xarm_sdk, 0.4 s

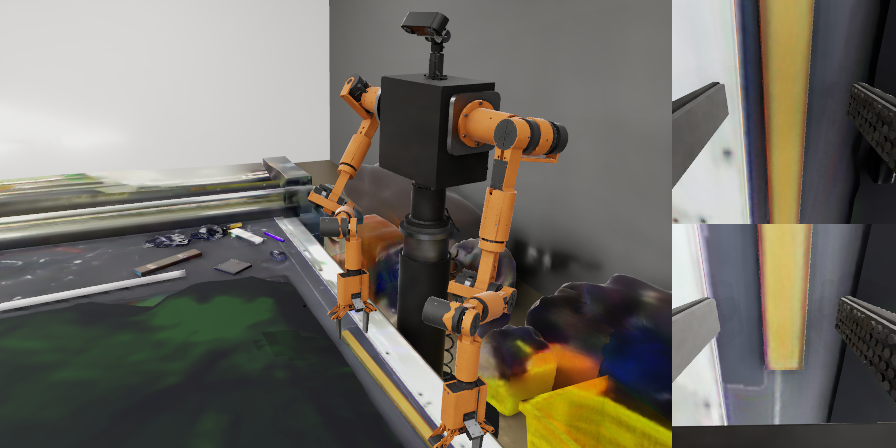R 282 51 24, 0 0 -100, 99 -10 0, 72. L 350 597 25, 0 0 -100, 99 -11 0, 73. Base. Camera 1035 1325 899, -45 -82 -34, -88 48 0
right.set_servo_cartesian([281.6, 50.9, 23.9, 179.9, -0.3, 84.1])
right.set_gripper_position(848)
left.set_servo_cartesian([349.7, 596.8, 25.4, 179.8, -0.1, 83.6])
left.set_gripper_position(850)
base.move(0.0, 0.0, 0.0)

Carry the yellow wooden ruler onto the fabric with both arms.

right.set_servo_cartesian([282.7, 48.1, 22.5, 179.9, -0.1, 84.1])
right.set_gripper_position(555)
left.set_servo_cartesian([349.3, 596.1, 24.7, 179.8, -0.1, 83.6])
left.set_gripper_position(555)
